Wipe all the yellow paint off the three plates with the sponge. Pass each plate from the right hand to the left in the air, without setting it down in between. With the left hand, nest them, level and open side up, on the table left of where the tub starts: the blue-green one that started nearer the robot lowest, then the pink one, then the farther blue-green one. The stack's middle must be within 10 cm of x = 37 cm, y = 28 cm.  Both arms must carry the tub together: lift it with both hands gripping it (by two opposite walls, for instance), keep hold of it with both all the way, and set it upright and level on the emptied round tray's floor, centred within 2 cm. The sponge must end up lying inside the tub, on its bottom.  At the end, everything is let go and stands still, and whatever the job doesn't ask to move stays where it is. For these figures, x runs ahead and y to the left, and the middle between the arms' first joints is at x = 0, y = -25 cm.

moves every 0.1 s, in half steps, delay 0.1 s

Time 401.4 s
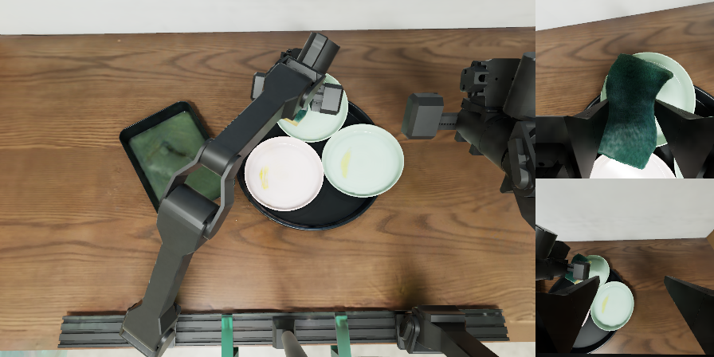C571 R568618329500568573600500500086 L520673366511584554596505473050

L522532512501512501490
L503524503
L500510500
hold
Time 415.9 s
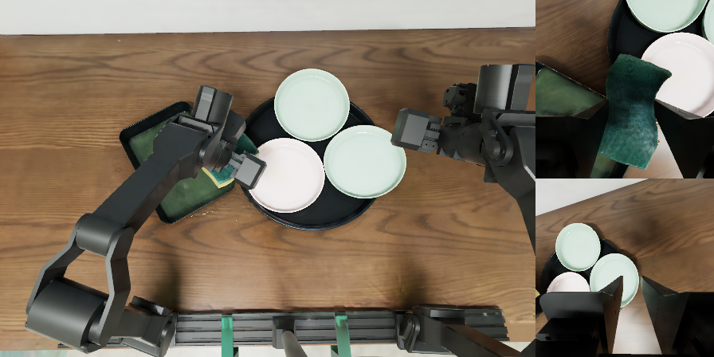C571 R572648324496592540596514477023 L474673326516593534590501457050

R507594480461518516500 L380494516501426499490
R507592480461518516500 L382494517501426499490
R508576483468514514500 L403512515501440499490
R504564487475512513500 L421532512501452501490
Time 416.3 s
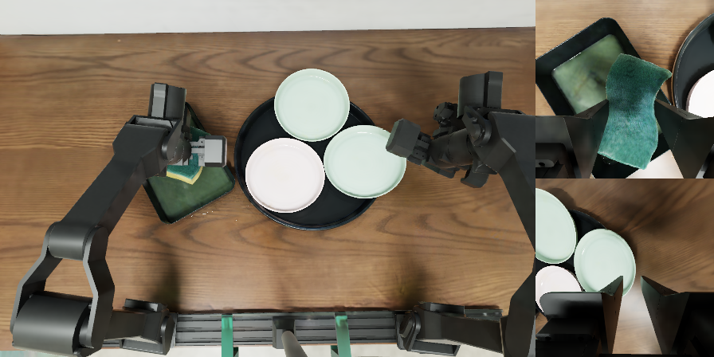C571 R574665320490598519592516464023 L453674329499593538600501500050

R502540491483508509500 L458540508500474500490
R501526493489506506500 L485534505501488499490
R500510497 L500518503
L500504503
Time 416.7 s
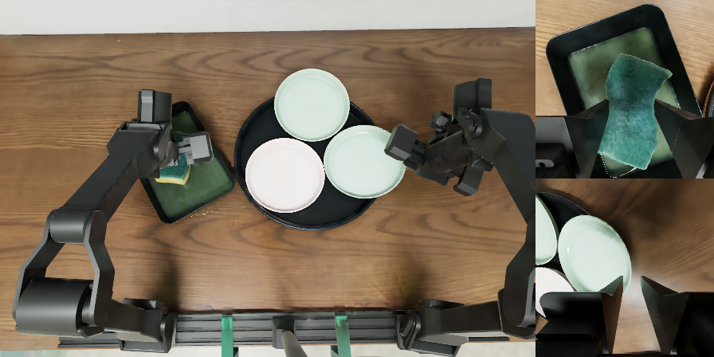C571 R574673318486599509589517457023 L445681330492593537599502517050

L499496504
L499494504
L502494504
L500496503
L499498501
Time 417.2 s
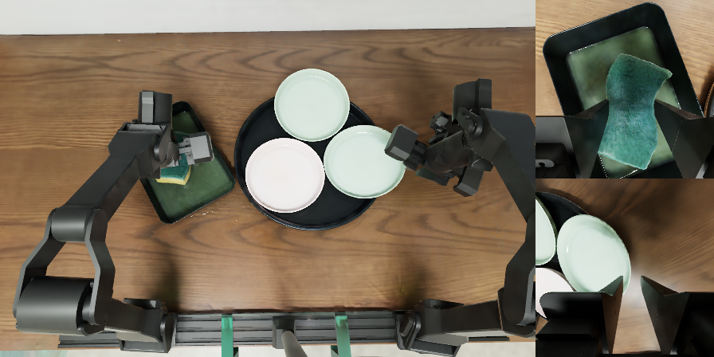C571 R574673318485599509588517456023 L445681331492592537599501517050

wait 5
R499512501 L500520500
R496522502 L500542503
R494538503 L500548500
R492546506 L500544500
R493542505 L500524500
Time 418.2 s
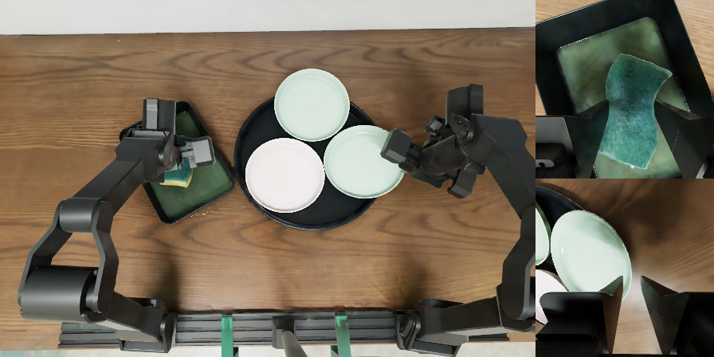C571 R573678319485599508588517456023 L445688331492592538599501517050

R496530504 L501508499
R499514501 L500502497
R499504501
hold
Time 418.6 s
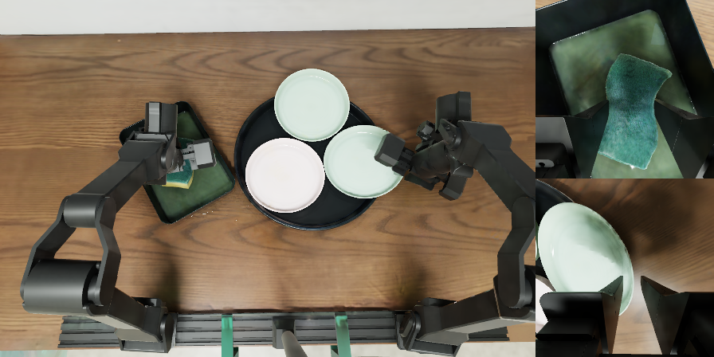C571 R572683319485599509588517457023 L445690331492592538599501517050

hold
R500500500500498497477 L500500500500500500516
R501500501500500497477 L500500500500500500516
R500498500500500500490 L500500500500500500515
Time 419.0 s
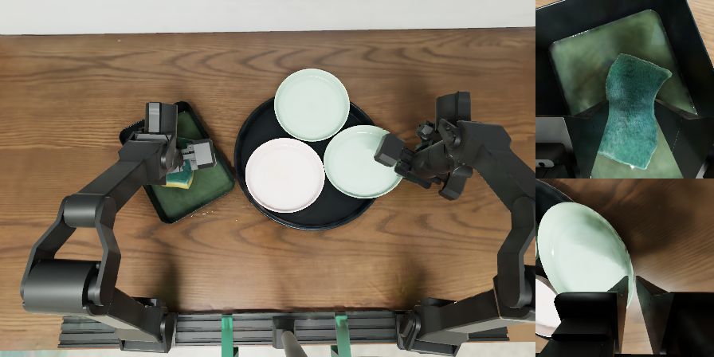C571 R572683319486599508589516457005 L445690331492592538599501517059

R500498500
hold
hold
hold
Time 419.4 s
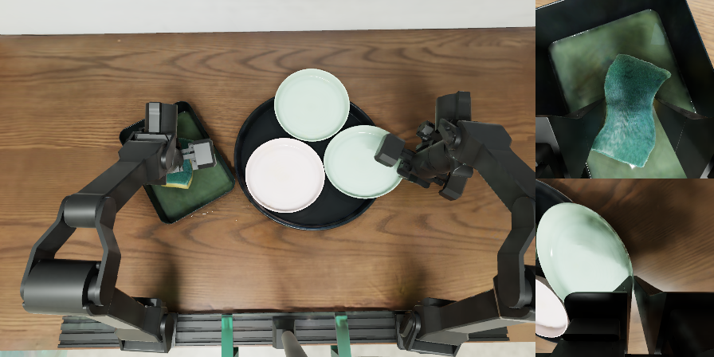C571 R573683319486599508588516456001 L445690331492592538599501517064

hold
R503482500 L500492500
R507466498 L500484500
R501432496 L500464500
R495412493499496501499 L500448500
R446434505499488504499 L508428491497496492500
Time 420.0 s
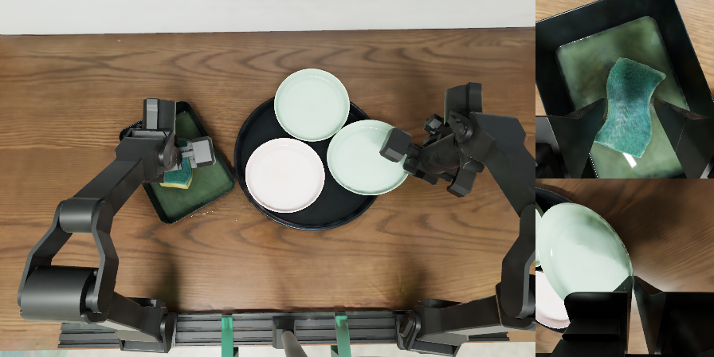C571 R573671319486599508589517457000 L445684331492592537599501517064

R403470515499482507499 L515418481492490485500
R367496522499478510499 L528424469487482469500
R358502525501476511499 L533436460484478461500
R354504524499474513499 L536446457481476458500
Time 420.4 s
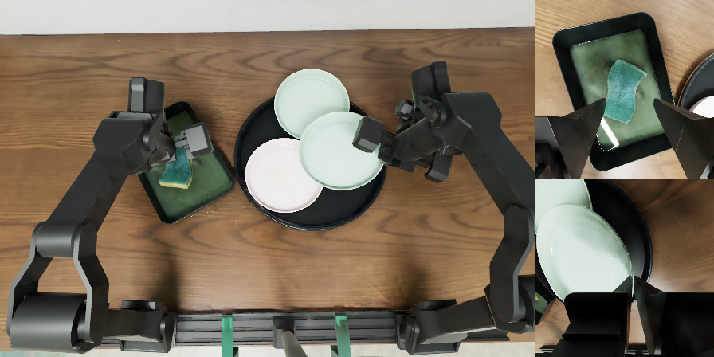C571 R553668322480598505593520468001 L448670327502595531596489526064

R353504526499474513499 L535452459481476458500
R353504526498476511499 L529462465483480465500
R353504526499476510499 L526466472487482472500
R362504524501476511499 L517476481492488482500
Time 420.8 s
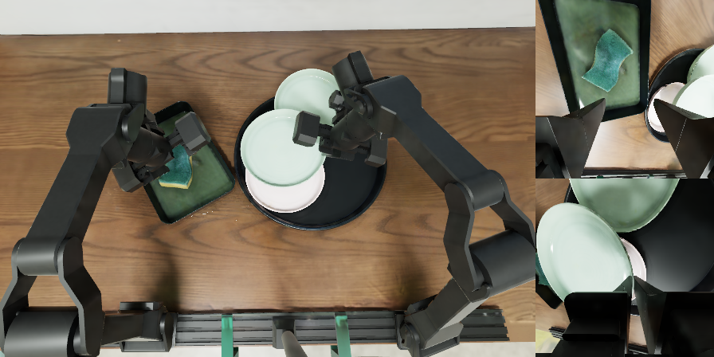C571 R519669328471596500595529487000 L455661319524595520584469545064

R369504522501478511499 L509486487495492487500
R407502516499484507499 L504494496498498493500
R440500510499490504499
R475500504
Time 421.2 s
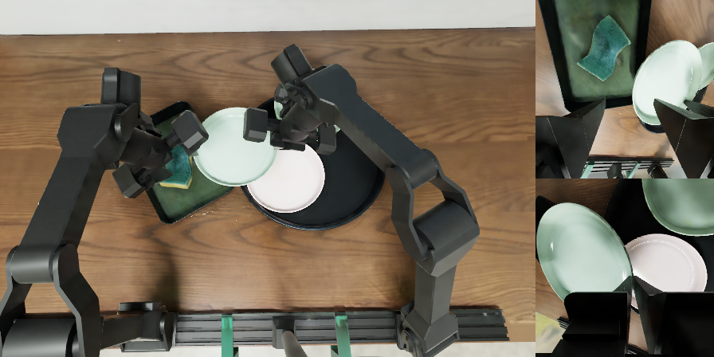C571 R499670331466594496594533498000 L456659317529594519580465549064

R493500502
hold
hold
hold
